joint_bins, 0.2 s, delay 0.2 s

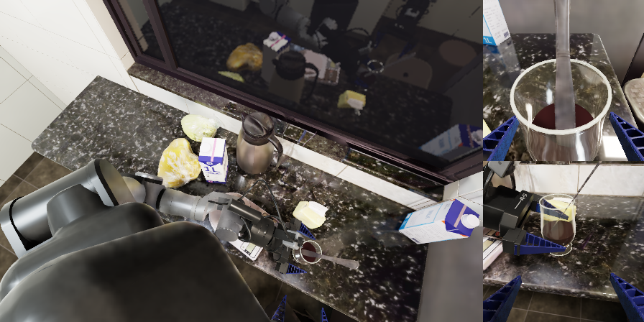R joints 41 -61 18 -126 -11 -15 -75, 233 -203 88, 75 56 -34, 60 -80 1, 103. L joints -12 20 -44 -100 40 19 116, 343 -120 53, 49 -81 -31, -86 -52 0, 102. Camera 156 -17 837, 24 33 -91, 81 -59 0

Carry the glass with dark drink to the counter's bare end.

128 128 128 128 128 128 128 255 126 130 126 129 127 125 124 77
